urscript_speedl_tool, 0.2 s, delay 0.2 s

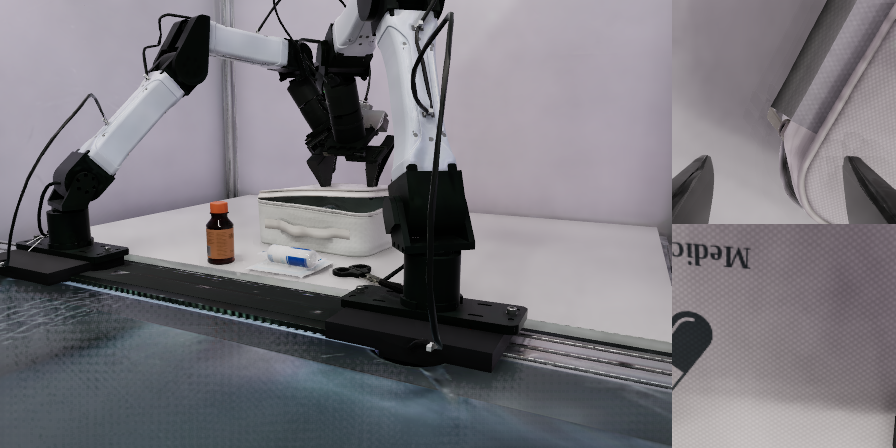R 27 128 1015, 19 90 40, 88 2 -47, 85. L -8 108 1196, 53 84 -5, -9 -1 -100, 52. Camera 237, 0 19 98, 100 0 0

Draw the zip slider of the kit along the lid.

speedl(in_tool([-0.010, -0.012, 0.007, 0.00, 0.00, 0.00]), a=5) # right
rq_move(1) # right
speedl(in_tool([0.013, 0.004, 0.022, -0.02, 0.00, 0.00]), a=5) # left
rq_move(255) # left
